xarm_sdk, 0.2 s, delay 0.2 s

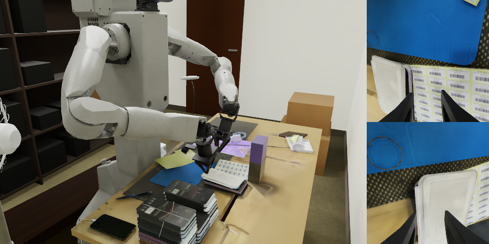R 441 -50 82, -1 29 -96, -2 96 29, 31. L 401 119 92, -4 -48 -88, -11 88 -47, 32. Camera 958 -983 679, -53 77 -34, 82 57 0
right.set_servo_cartesian([441.1, -50.3, 81.5, 163.3, 0.1, -178.6])
right.set_gripper_position(296)
left.set_servo_cartesian([401.3, 119.1, 91.6, -151.8, -4.8, -175.4])
left.set_gripper_position(299)

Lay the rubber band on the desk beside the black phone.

right.set_servo_cartesian([411.4, -64.3, 63.1, 172.4, 0.4, -179.6])
right.set_gripper_position(301)
left.set_servo_cartesian([369.2, 169.8, 82.2, -156.9, -7.5, -176.2])
